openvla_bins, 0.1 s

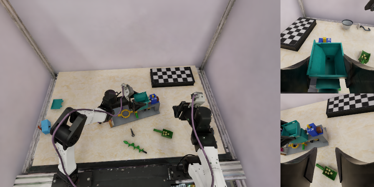R 204 72 863, -26 -59 76, 94 3 34, 46. L 10 34 956, 95 -25 18, 31 78 -54, 66. Camera 983, 0 -56 -83

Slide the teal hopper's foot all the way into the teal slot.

128 128 128 128 128 128 132 127 126 129 128 128 128 70
